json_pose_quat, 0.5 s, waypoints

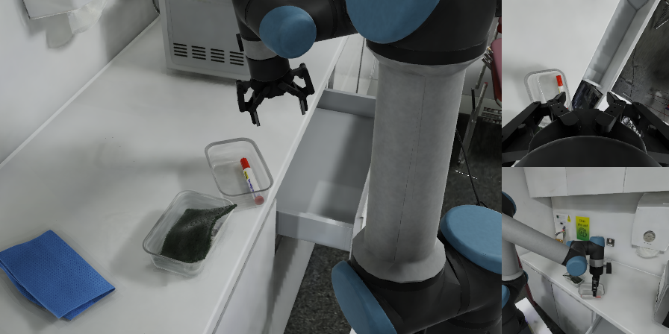R 396 -270 141, -17 -13 -98, -84 -50 21, 85. Camera 79 621 786, 30 -71 -64, -92 -39 0
{"arm": {"position": [0.396, -0.270, 0.141], "rotation": [0.098, 0.865, -0.491, -0.042], "gripper": 0.085}}

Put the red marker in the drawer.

{"arm": {"position": [0.467, -0.182, 0.143], "rotation": [0.135, 0.888, -0.434, -0.066]}}
